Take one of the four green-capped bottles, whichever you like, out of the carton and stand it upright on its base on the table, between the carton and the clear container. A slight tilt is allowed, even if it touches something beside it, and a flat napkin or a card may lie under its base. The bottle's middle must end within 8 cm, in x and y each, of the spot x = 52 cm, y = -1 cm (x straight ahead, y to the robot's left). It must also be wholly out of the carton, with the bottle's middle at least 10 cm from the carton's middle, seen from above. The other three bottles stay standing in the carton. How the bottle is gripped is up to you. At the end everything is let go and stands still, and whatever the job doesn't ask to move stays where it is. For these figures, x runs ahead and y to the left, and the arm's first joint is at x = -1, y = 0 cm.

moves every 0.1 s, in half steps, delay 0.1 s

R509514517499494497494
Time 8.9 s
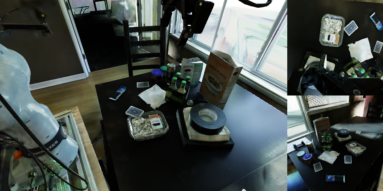C540 R519534348476596516465476590088e419464312

R518526533497488494494
R532544553496482491489
R540556567496480491494
R541562568496480491495
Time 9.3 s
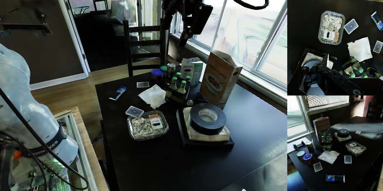C540 R521537353477596515460477589078e421464313

R544564567496480491494
R545562566497480489494
R545560566497480489495
R536542546498486492500
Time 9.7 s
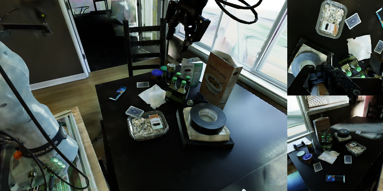C540 R527546364480597511451480585069e427465318

R535540548496486491494
R540540551497484489494
R547546562495480488500
R538536545496484491500
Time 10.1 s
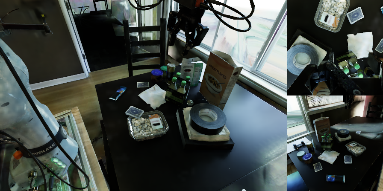C540 R531553372483598509444483581063e432466322

R541540549496484491495
R546544552494482490495
R551548560495480488495
R542538547496484491500
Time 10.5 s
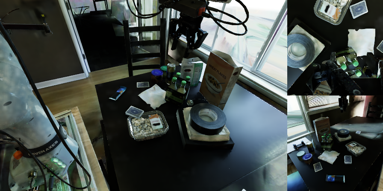C540 R535559380487599507437486577058e437467327

R542542550496484491494
R546544552494482490494
R551550560495480488495
R541538549496484491500
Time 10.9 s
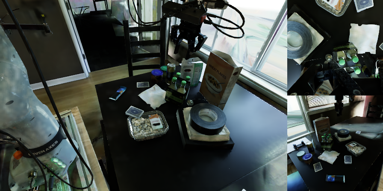C540 R540566388490599505431490572052e442469332

R541544549495484493494
R544548551496484491494
R549554559495482488495
R540544546496486491500
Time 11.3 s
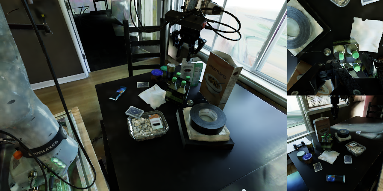C540 R544573395493600503426493567046e448472337

R539550548495486493500
R542552547495486493500
R543554549496486491500
R539550544498488492500
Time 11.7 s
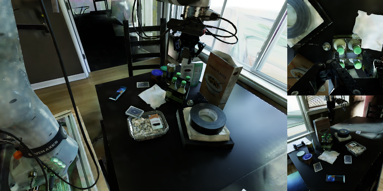C540 R548580402496600501422497562046e453476343

R533548535499490495500
R527542525498492496500
R524536519498494496500
R520530514498494496500
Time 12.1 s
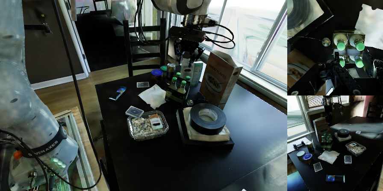C540 R551587407498600500420498559046e457480347

R518524513499496497500
R516522512
R515520511
R515520511500496496500
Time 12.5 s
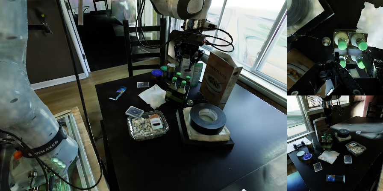C540 R552591409498600500419499559046e459482349

R512520512
R511514509
R509510505
R510504503
